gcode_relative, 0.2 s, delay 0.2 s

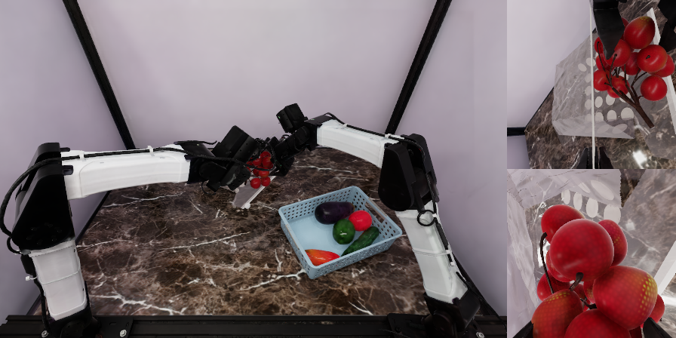R 456 -19 143, 28 61 -74, -32 -67 -67, 77. L 368 72 210, 82 -4 -57, -46 -63 -63, 1. Camera -180 8 658, 77 1 -64, 0 -100 -1

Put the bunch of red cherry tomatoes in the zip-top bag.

T1 G91 G1 X-17.5 Y-18.2 Z5.0 A-3.1 B-0.3 C1.6 S77.7
T2 G91 G1 X-0.1 Y0.1 Z-0.5 A0.0 B0.4 C-0.1 S0.0
